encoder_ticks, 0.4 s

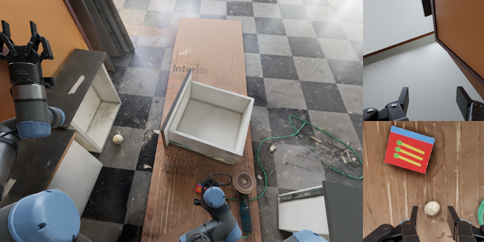R joints -59 -111 -146 -14 90 30, 361 -190 46, 0 -1 -100, 0 -100 1, 39. L joints -58 -113 -87 55 74 -181, 695 437 779, 82 18 55, -31 94 16, 61. Camera 256 -72 1091, 49 5 -87, 11 -99 0
1376,790,390,1893,3068,2391,39,1387,761,1061,2669,2886,-9,61

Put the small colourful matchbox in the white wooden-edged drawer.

1377,769,388,1916,3068,2392,38,1387,761,1061,2669,2886,-9,60
